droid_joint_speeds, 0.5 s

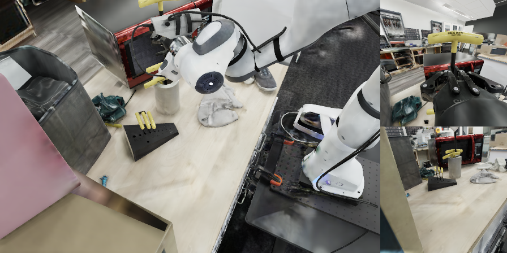R joints -12 -3 28 -127 -102 122 -55, 654 3 365, 75 -65 -12, -66 -75 0, 12. Camera 246 659 824, 26 -56 -79, -90 -43 0

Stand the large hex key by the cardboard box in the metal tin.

[0.04, 0.19, 0.00, -0.07, -0.15, -0.15, 0.24, 1.00]
